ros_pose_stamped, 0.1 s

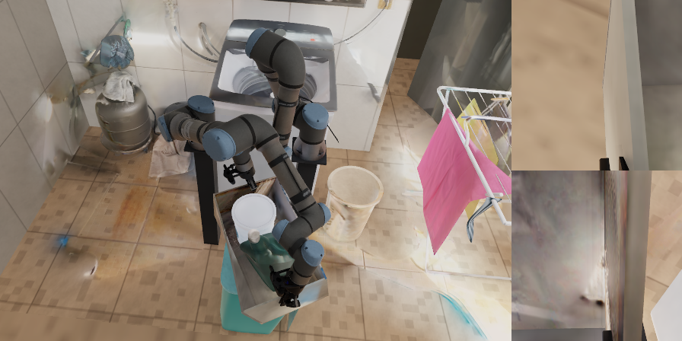R -159 -4 713, 10 -24 -97, 89 46 -2, 9. L -704 -174 715, -14 23 -96, 90 44 -3, 9. Camera -1357 -90 2103, 69 4 -73, 10 -99 4
right_pose: {position: {x: -0.1593, y: -0.0042, z: 0.7130}, orientation: {x: 0.515, y: 0.847, z: -0.078, w: 0.105}}
right_gripper: {position: 0.0094}
left_pose: {position: {x: -0.7039, y: -0.1740, z: 0.7151}, orientation: {x: -0.523, y: -0.841, z: -0.061, w: 0.123}}
left_gripper: {position: 0.0094}

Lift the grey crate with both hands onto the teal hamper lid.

right_pose: {position: {x: -0.1565, y: -0.0048, z: 0.7099}, orientation: {x: 0.514, y: 0.848, z: -0.076, w: 0.109}}
right_gripper: {position: 0.0000}
left_pose: {position: {x: -0.7027, y: -0.1745, z: 0.7119}, orientation: {x: -0.523, y: -0.841, z: -0.063, w: 0.123}}
left_gripper: {position: 0.0000}
